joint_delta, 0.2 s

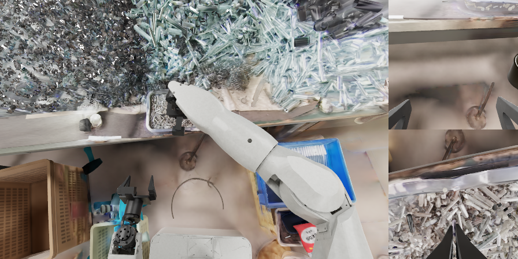R joints -75 -9 90 58 19 36 77, 685 85 603, 0 -1 -100, 5 100 -1, 3. L joints -32 3 2 -125 5 26 0, 435 244 555, 92 0 -40, 2 -100 3, 89. Camera 398 8 1378, 28 4 -96, 4 -100 -3

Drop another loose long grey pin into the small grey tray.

R490489494521483495520497 L502499498499499502498500
